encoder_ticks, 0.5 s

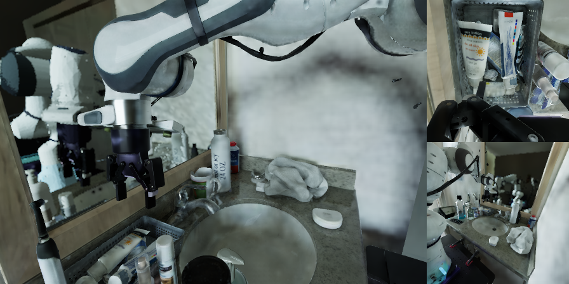R joints 15 27 1 -83 8 109 -81, 651 220 176, -7 13 -99, -100 -7 6, 88. Camera 288 454 414, 54 -80 -26, -84 -55 -4
2218,2361,2062,1101,2137,3284,1123,88

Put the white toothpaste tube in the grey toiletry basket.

2219,2358,2063,1097,2133,3291,1127,87
